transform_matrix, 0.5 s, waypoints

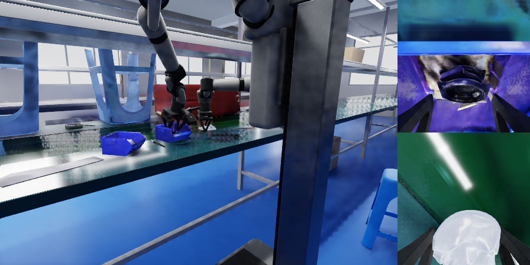R 433 -71 12, 0 0 -100, 85 -53 0, 63. L 362 170 46, 34 4 -94, -11 99 0, 59. Camera -455 676 237, 76 -61 -21, -62 -78 0
right matrix: 0.528 0.849 0.004 0.433 0.849 -0.528 -0.001 -0.071 0.001 0.004 -1.000 0.012; gripper: 0.063
left matrix: -0.935 -0.111 0.336 0.362 -0.104 0.994 0.041 0.170 -0.339 0.003 -0.941 0.046; gripper: 0.059

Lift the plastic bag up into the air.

right matrix: 0.496 0.867 0.040 0.428 0.866 -0.497 0.056 -0.067 0.068 0.006 -0.998 0.050; gripper: 0.058
left matrix: -0.941 -0.113 0.318 0.359 -0.114 0.993 0.014 0.168 -0.318 -0.024 -0.948 0.086
